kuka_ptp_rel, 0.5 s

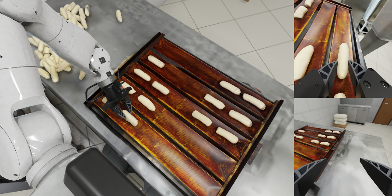R joints 11 56 -6 -129 55 32 47, 259 -418 243, 75 29 -59, 37 -93 1, 89. L joints 134 47 -78 -116 -71 -28 -37, 221 191 83, -18 -69 -70, -97 0 25, 30. Camera 113 -13 787, 29 25 -92, 65 -76 0

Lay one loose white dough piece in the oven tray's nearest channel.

L: PTP_REL {A1 4.95, A2 -0.79, A3 -2.31, A4 2.04, A5 1.55, A6 -0.38, A7 2.08}
L: GRIP(27.7)
